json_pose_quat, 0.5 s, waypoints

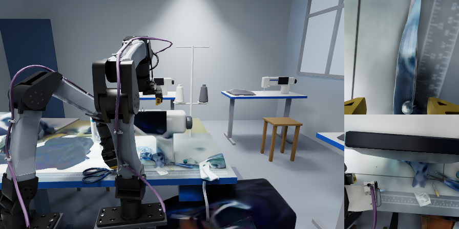R 272 -207 301, 47 -1 -89, -1 -100 1, 93. L 271 -78 38, 8 -18 -98, -100 -7 -6, 41. Camera -526 -216 467, 96 -13 -26, -13 -99 0
{"right": {"position": [0.272, -0.207, 0.301], "rotation": [0.006, 0.971, -0.001, 0.239], "gripper": 0.093}, "left": {"position": [0.271, -0.078, 0.038], "rotation": [0.039, 0.728, -0.679, 0.089], "gripper": 0.041}}

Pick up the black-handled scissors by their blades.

{"left": {"position": [0.266, -0.084, 0.015], "rotation": [0.058, 0.716, -0.690, 0.092], "gripper": 0.042}}
